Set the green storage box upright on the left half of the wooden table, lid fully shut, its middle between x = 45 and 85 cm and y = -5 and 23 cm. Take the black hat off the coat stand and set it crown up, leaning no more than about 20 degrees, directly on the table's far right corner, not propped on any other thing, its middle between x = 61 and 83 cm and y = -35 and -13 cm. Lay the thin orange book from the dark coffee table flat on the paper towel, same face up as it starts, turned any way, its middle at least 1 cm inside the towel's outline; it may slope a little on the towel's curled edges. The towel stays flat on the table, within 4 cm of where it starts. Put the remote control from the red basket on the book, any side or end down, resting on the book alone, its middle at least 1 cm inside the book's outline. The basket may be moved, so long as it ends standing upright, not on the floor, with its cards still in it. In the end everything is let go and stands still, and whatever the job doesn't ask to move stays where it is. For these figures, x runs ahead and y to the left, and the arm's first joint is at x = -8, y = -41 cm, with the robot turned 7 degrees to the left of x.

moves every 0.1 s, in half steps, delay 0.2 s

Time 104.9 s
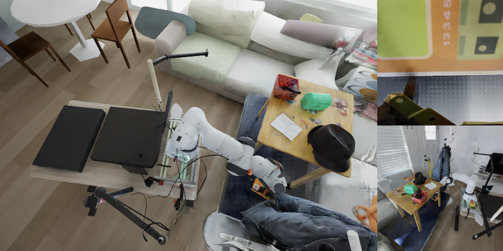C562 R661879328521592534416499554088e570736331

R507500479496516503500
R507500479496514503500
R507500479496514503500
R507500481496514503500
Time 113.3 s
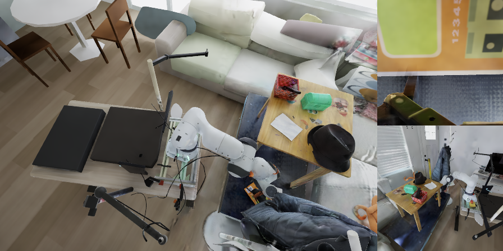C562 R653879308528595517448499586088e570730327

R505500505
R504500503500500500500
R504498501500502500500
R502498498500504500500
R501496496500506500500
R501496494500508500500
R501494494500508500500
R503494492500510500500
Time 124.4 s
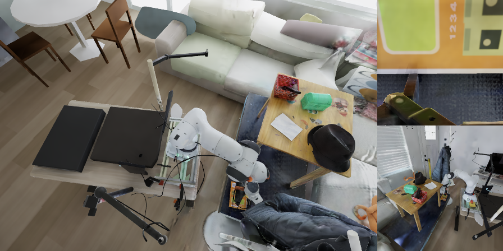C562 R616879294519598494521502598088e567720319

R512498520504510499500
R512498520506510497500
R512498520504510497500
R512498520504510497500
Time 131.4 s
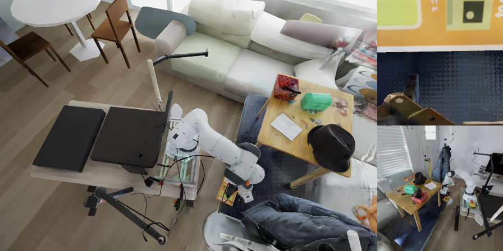C562 R602877298513599494545500589088e564716315

R446444545520490499500
R426462559524488499500
R409474548531482492495
R402474535536480485495
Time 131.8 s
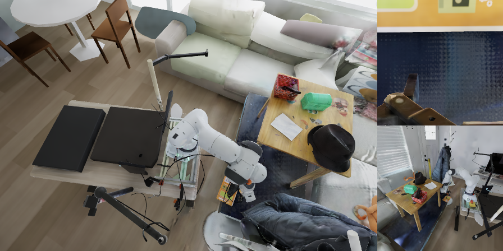C562 R601870301513599497544497590088e561709312

R427474521530484484495
R431470503531486476462
R436466494534484470462
R438464484537484465463
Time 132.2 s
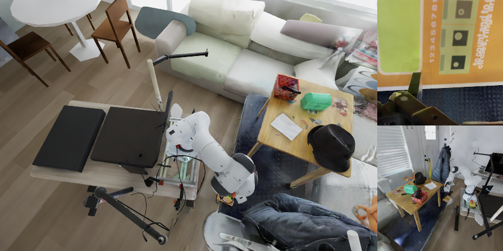C562 R587869305517598513537481591082e545707297

R433462471538486461473
R437458455536488458483
R445454446536490456493
R454458433538494461500
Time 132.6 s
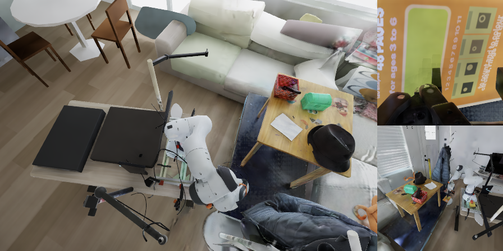C562 R576868303528590533527459587048e522707286

R460468420539496467500
R464484419539498477500
R470498423543500483500
R474516436541502493500
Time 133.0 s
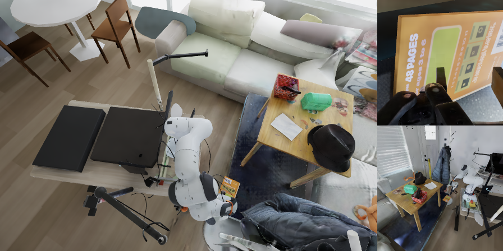C562 R565863296542574552517437576044e503707282

R478532451540504499500
R485540464532504502500
R490544472527504506500
R495540477524504505500
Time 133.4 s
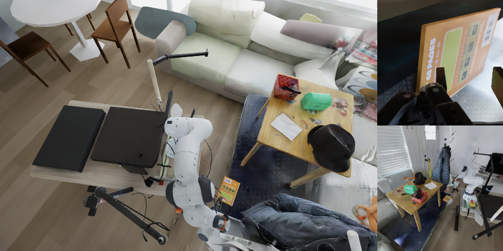C562 R559862288545559567515421560044e500712281

R497534477519504507500
R497528475516504504500
R499524478514502504500
R497520477512502504500
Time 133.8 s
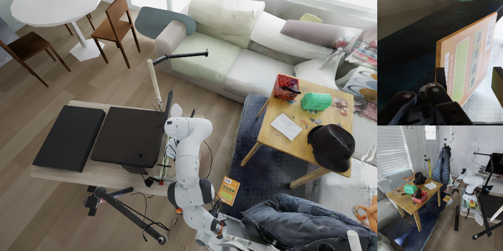C562 R556867287545552573520415549044e501722282

R497520479512502504500
R498520482512502504500
R502516482508502501500e515538508
R504514484e513528506
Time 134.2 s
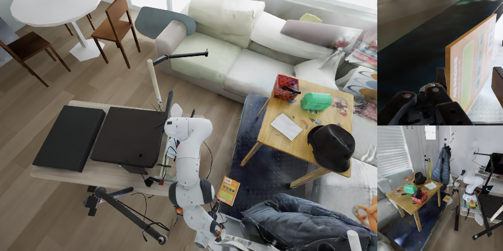C562 R554869286544548576523412542044e502728283

R508508485
R514504484
R516500484
R516500484501506496500
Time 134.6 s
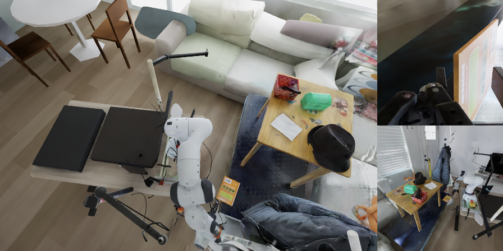C562 R553871286542547578523412541044e503731283

R514500488
R509500493
R504502497
hold
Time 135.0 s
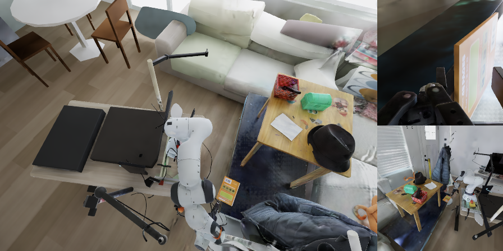C562 R554870284544546577523411540044e503732283

hold
hold
hold
hold
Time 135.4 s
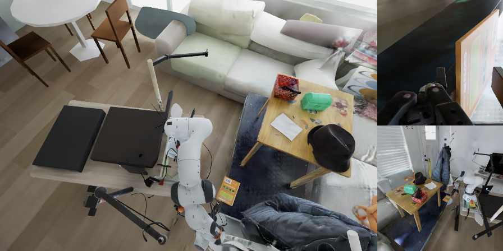C562 R555871284545546577523411540044e503733284

R505502511
R509506521
R515512536
R520518545
R517516537
R518516535e516490498
R516514530494500499500e514488498
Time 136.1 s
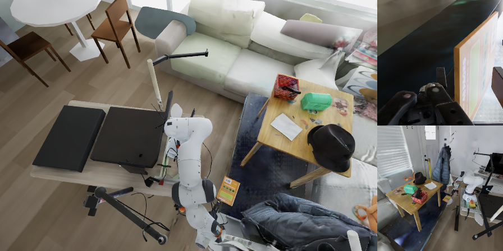C562 R556872288544545578523411538044e505734284

R511512526494500501500
R507512525494498501500
R503510523494500501500
R503510521
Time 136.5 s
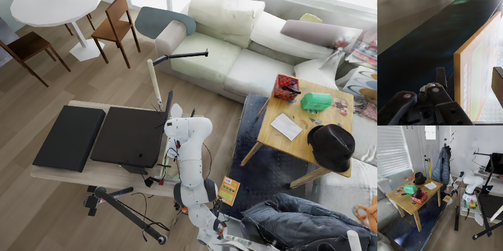C562 R559874292544545578523411538044e507734284

R502508516
R502508518
R506510519
R507510521e514494500
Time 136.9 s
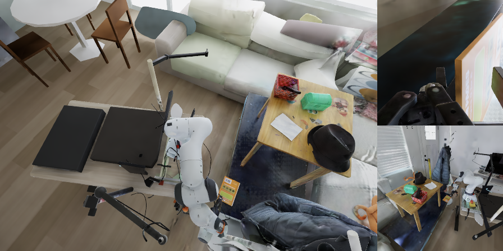C562 R560875294544545578524411538044e508734284

R506508517e516492500
R502508512
R499506510
R495504505494498499460
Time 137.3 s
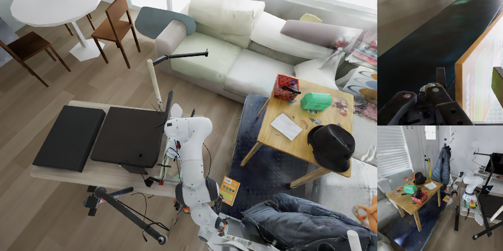C562 R562876295545545577524411538044e509735285

R495502505494498499460
R494502503494500499460
R495500505496500499469
R497496506498500500479
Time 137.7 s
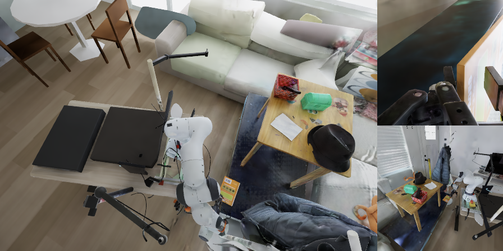C562 R562877296544546577523411539026e510735285

R496498501498500502480
R496500501498500502480
R496500499
R496502499
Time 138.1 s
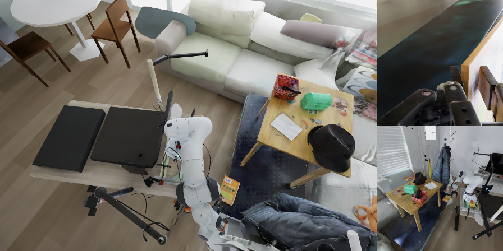C562 R562877296545546577523411540021e510734285

R496502499
R496504499
R498504500
R498504500
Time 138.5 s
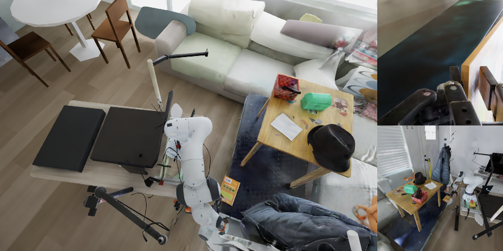C562 R561876297545547576523411540020e510733284

R498504500
R498504498
R498504498
R498504498
R498504498
R498504498
R498504498
R498504498
R498504498
R498504498
R498504498
R498492500
R500478500
R500462502
R501446504
R507418507
R515396508
R523378511
R528366514502500498483
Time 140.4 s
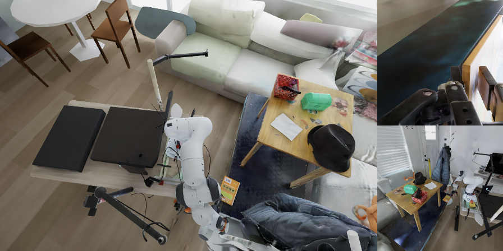C562 R561873296544548576524412541018e510728283

R530358516504502501486
R530354518506504501488
R528342520512506502491
R523330521516510500493
